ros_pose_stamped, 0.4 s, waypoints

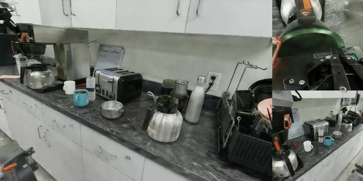R 361 711 361, 46 23 -85, -17 97 17, 7. Camera 121 -472 396, 74 57 -34, 63 -77 9
pose: {position: {x: 0.3607, y: 0.7111, z: 0.3612}, orientation: {x: -0.064, y: 0.961, z: 0.106, w: 0.248}}
gripper: {position: 0.0072}

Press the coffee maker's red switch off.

pose: {position: {x: 0.3523, y: 0.7170, z: 0.3641}, orientation: {x: -0.063, y: 0.959, z: 0.114, w: 0.250}}
gripper: {position: 0.0066}
